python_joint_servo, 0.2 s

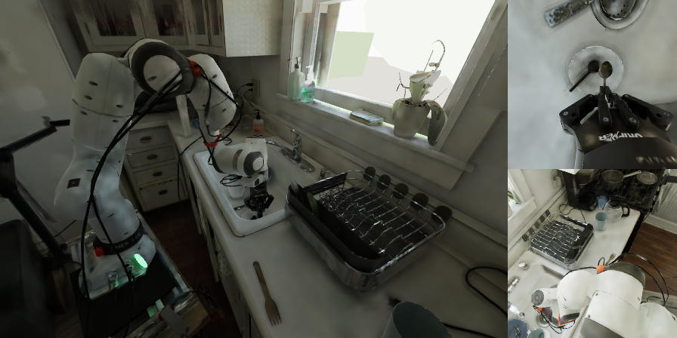R joints -22 25 6 -133 -35 151 136, 465 -151 -107, -12 -20 -97, 87 -50 0, 6. Camera -3 -599 553, 58 60 -54, 72 -70 0
arm.servo_j([-0.390, 0.444, 0.113, -2.320, -0.605, 2.638, 2.378])
arm.gripper.move(0.006)

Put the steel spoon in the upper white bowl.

arm.servo_j([-0.364, 0.521, 0.081, -2.275, -0.644, 2.668, 2.424])
arm.gripper.move(0.000)
